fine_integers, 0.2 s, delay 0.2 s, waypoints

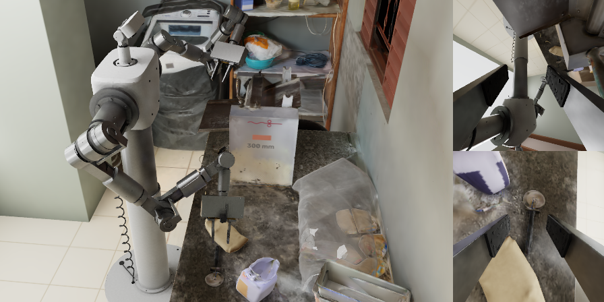R 382 -276 104, 0 -58 -82, -98 -18 13, 51. L 300 411 464, -31 -63 -71, 88 -47 3, 55. Camera 537 -1562 1411, -8 82 -56, 99 10 0
38219,-27642,10400,20396,-16346,5185,5119,29968,41145,46403,22160,13068,-8869,5458

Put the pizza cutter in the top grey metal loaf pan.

36782,-25376,9200,17826,-17424,7405,5099,29921,41071,46391,22199,13088,-8751,5512
